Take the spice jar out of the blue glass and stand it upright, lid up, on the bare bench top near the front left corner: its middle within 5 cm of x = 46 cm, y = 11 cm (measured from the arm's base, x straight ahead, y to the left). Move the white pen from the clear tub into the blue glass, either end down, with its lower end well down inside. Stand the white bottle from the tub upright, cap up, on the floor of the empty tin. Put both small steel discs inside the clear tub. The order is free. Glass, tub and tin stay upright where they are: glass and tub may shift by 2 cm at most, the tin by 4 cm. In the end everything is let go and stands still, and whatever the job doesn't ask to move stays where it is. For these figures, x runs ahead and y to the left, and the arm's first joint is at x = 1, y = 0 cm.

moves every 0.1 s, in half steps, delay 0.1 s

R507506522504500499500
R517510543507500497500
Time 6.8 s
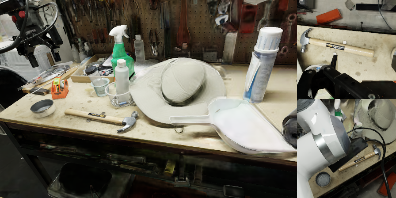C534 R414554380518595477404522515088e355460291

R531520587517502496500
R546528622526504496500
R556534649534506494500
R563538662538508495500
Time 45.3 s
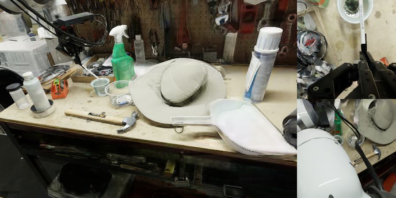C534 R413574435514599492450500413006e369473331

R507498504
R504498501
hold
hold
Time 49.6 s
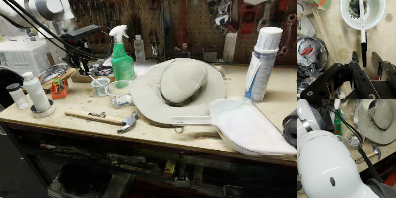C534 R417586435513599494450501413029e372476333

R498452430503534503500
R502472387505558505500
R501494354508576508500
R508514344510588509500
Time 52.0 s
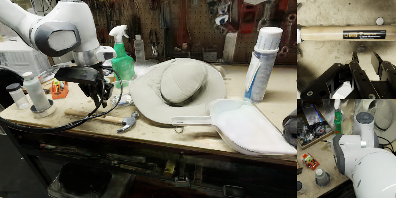C534 R445599386502600500406502534029e374468316

R499494498
R499494498
R498514500
R498534500
R498548500
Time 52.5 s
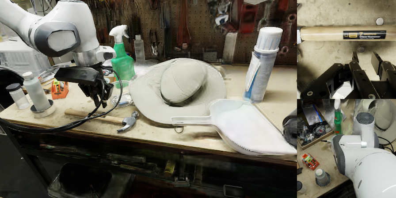C534 R445599386502600501406502534029e375468316

R501556502
R505552503
R507546506
R509534506
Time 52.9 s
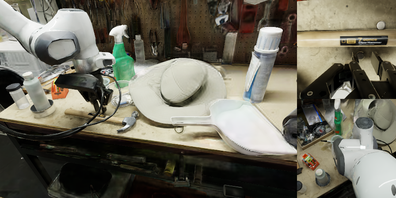C534 R444605385502600501406502535029e376469317

R509522506
R509516506
R509512506
R509512506
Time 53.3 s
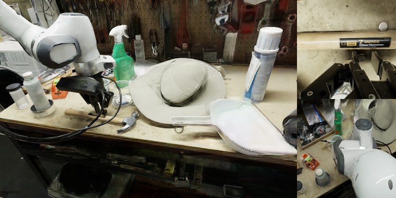C534 R444607385502600501406502535029e377470318

R509512506
R509510506
R509508506
R507504506
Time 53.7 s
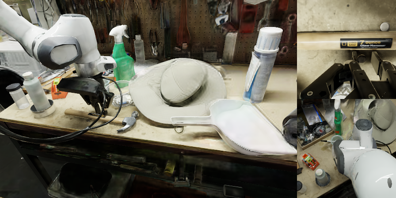C534 R444607386502600501406502534029e377470319

R505504503
hold
hold
R499504498
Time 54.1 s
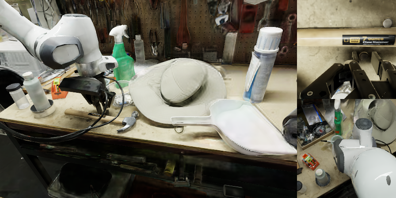C534 R445608387502600501406502533029e378470320

R497504497
R497504497
R497504497
R497504497
R497504497
R497504497
R497504497
R497500497
R497496497
R490496506
R485496513
R485496513
R485496513
R487500511
R488504509
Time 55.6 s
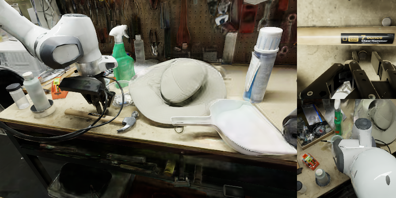C534 R445608387502600501406502533029e378470320

R490504508
R490504506
R491504504
R491504504
R491504504
R491504504
R491504504
R491504504
R491504504
R491504504
R491504504
R491504504
R491504504
R491504504498502501471
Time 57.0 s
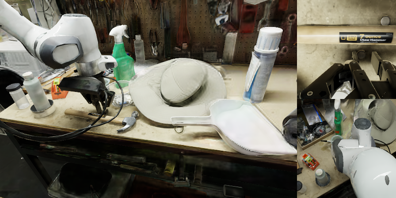C534 R445608388502600501405502533029e377471320

R491502504498502501471
R493502504498502501474
R494502501498502501484
R494498501498502501486
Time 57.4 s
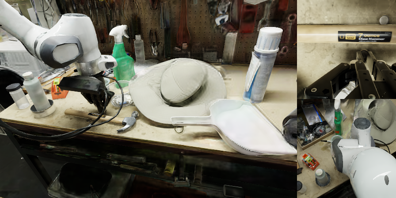C534 R444607388502600501405501532014e377471320

R494498501498502501486
R494480501498502500486
R494464501
R494430501
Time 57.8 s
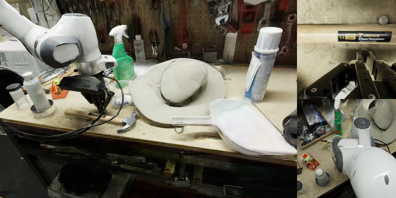C534 R444607388501600501405501532014e377470320

R496398499
R498402500
R497420495
R496444489
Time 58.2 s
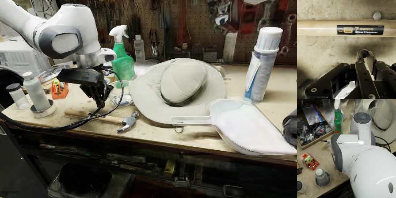C534 R444600389500600501405500532014e376469318

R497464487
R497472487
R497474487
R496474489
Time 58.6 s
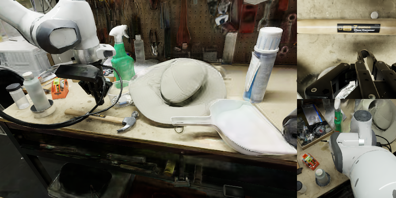C534 R444598389500600501405500533014e374468316

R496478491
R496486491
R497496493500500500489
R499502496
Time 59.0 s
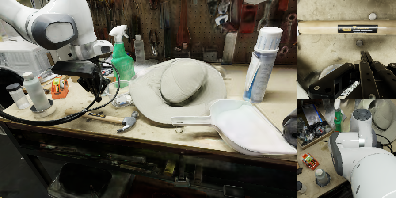C534 R443594388502600500406502533001e373467314

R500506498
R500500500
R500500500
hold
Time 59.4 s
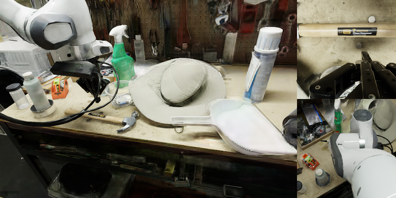C534 R443594387502600500406502533000e372466314

hold
R502520500500500500527
R502540499500500500527
R502556500502500500525
R507568504502500499515
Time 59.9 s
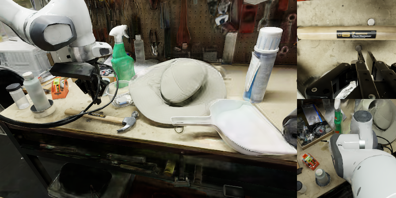C534 R442597386501600499406501533022e373467314

R510566509502500499505
R514560511
R513548513
R515540516507500497500
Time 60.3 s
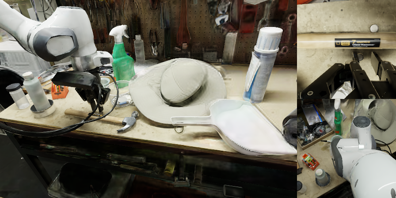C534 R441604385501600498406501533027e375468317

R513530515507500497500
R513522515507500497500
R511516515
R511514515
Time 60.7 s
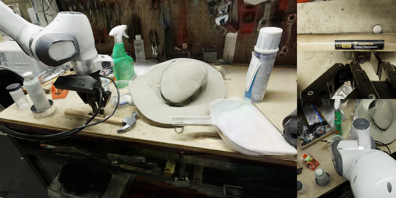C534 R442606385501600498406502533027e376469318

R511514515
R511514515
R507514512
R506512510
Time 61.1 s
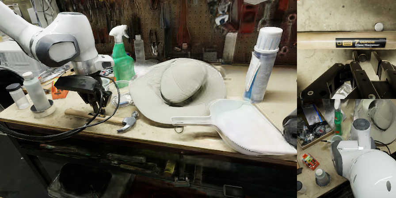C534 R443607386502600500406502534027e376469318

R504506507
R503500505
R503500503
hold
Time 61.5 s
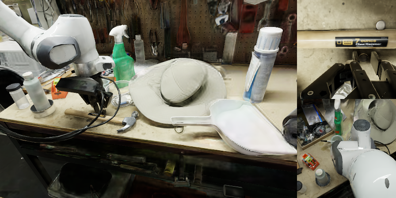C534 R443608387502600501406502534027e376470319

hold
hold
hold
hold
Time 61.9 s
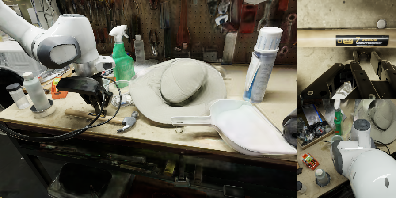C534 R443608387502600501406502534027e377470319

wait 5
R498500500498500501473
R498500500498500501473
R498502500498500501476
R497502497498500501486
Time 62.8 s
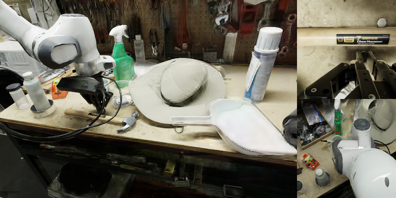C534 R443607387502600501406502533014e377470320

R497502497498500501486
R497502495498500501486
R497502495
R497502497
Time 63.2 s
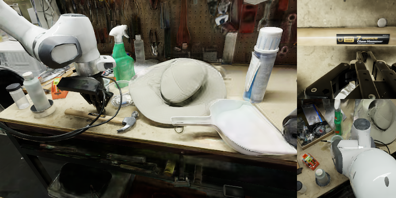C534 R443607387502600501406501533014e377470320

R497502497
R499502498
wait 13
R499484498
R499466498
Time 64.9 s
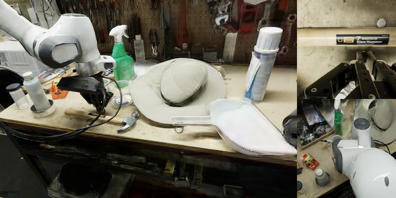C534 R443607387501600500406501533014e377470320

R499434498
R502402500
R505404505505502497490
R507416506507502496490
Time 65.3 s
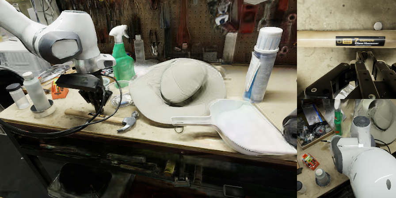C534 R442604386500600498405500532014e376469319

R505440503507502496490
R504460501505502495490
R504468501505502495490
R504470501505502495490
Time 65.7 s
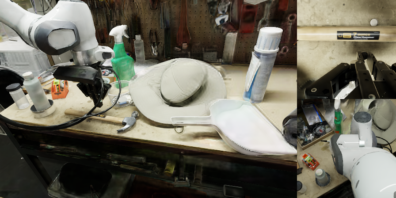C534 R443599387500600499405500532014e374468315

R502472500505502497490
R500478498
R499486498
R497496497
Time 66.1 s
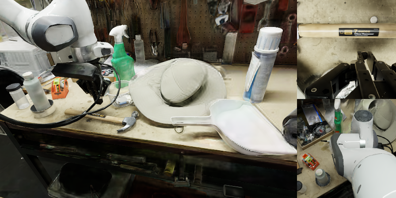C534 R444595387502600501406501533014e373467314

hold
R498506501
R500506502
R501504504
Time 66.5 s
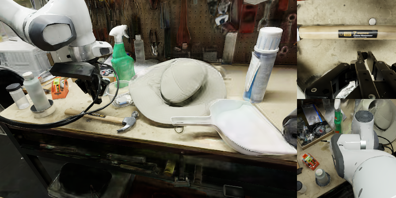C534 R443595386501600501406501533014e372466313

R503502505
R503502505
R503502505
R503502505
R503502505
R508478510500512500490
R511454513500524500490
R532428532500550500490
R546410548500572500490
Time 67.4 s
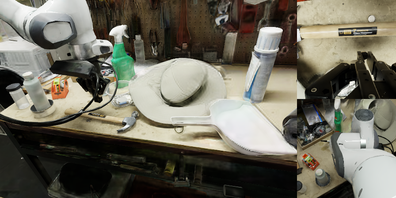C534 R445591388502600501410501543014e372466313

R559416563498586500490
R568432571498594501490
R572478578497594503490
R575520583497594503490
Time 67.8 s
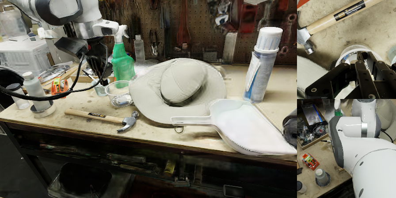C534 R452579395503600501434501575014e373467315

R560574569497588505490
R542612557497582505490
R526622539499556506490
R518614529501534502490
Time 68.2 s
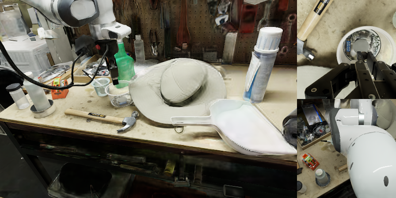C534 R459589402502600498475503597014e380474325

R513590522504516501490
R510568517504508501490
R509538514504504501490
R507520514
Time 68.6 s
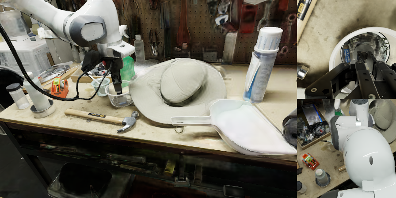C534 R460601403502600497480503598014e383479331

R505508514
R505504514506504501490
R505504514506504501490
R504504511
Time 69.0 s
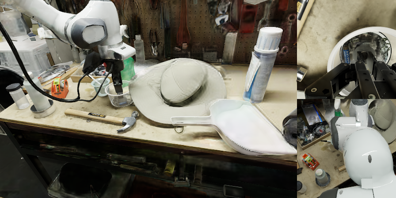C534 R460602404502600497481503598014e384480332

R504506509
R503506505
R503504503
hold
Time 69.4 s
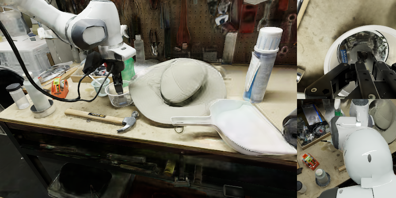C534 R460602405501600499483501598014e384480332

hold
hold
hold
hold
R499500498500498500514
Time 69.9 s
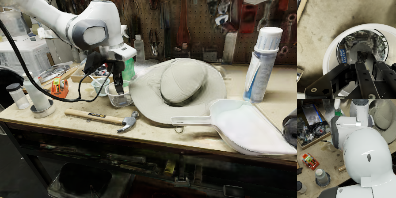C534 R461603405501600499483501598014e384480332

R499500498500498500513
R499500498500498500513
R499500498500498500506
R499476498
